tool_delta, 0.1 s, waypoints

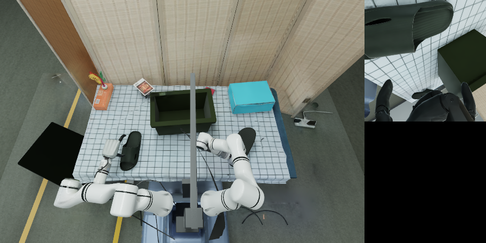R 338 1218 380, 32 75 58, 90 -4 -44, 95, tips -30 72 138, -37 152 143, -34 80 86, -46 80 70, -60 81 55. L -353 1127 425, 69 65 32, 6 -49 87, 102, tips 38 66 139, 46 158 140, 45 79 82, 56 80 65, 68 77 50. Camera 1277, 0 89 46, 100 1 0

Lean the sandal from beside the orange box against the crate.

R500499504500500500507t500500500i500500500
